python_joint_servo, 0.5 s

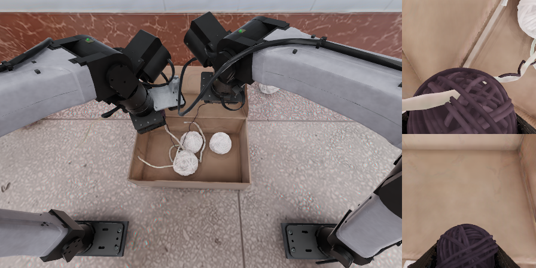R joints 42 112 97 -56 14 42, 357 -37 171, 38 3 -92, -2 -100 -4, 36. L joints -33 95 74 -57 -9 34, 302 146 157, 26 2 -97, -88 -40 -24, 63. Camera 50 5 588, 42 1 -91, 1 -100 -1
right.servo_j([0.741, 1.961, 1.687, -0.970, 0.240, 0.725])
right.gripper.move(0.036)
left.servo_j([-0.576, 1.653, 1.288, -0.989, -0.161, 0.589])
left.gripper.move(0.063)

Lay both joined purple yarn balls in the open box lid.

right.servo_j([0.627, 2.204, 1.851, -0.828, 0.278, 0.562])
right.gripper.move(0.031)
left.servo_j([-0.513, 1.760, 1.476, -1.002, -0.133, 0.345])
left.gripper.move(0.058)
